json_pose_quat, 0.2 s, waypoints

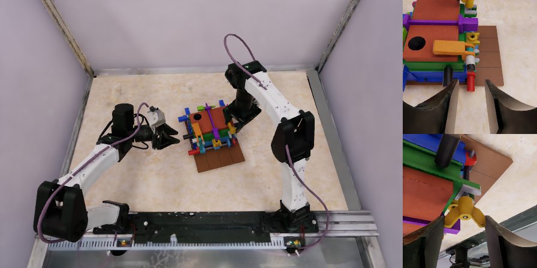R 329 -118 148, -6 0 -100, -75 -66 5, 49. L 270 96 180, 22 -94 -25, -97 -24 6, 32. Camera -159 -17 945, 49 3 -87, 0 -100 -3
{"right": {"position": [0.329, -0.118, 0.148], "rotation": [0.014, 0.910, -0.414, -0.026], "gripper": 0.049}, "left": {"position": [0.270, 0.096, 0.180], "rotation": [0.394, 0.634, -0.473, 0.469], "gripper": 0.032}}

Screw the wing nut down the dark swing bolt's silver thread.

{"right": {"position": [0.329, -0.120, 0.145], "rotation": [0.017, 0.846, -0.533, -0.021], "gripper": 0.007}, "left": {"rotation": [0.395, 0.633, -0.473, 0.468], "gripper": 0.033}}
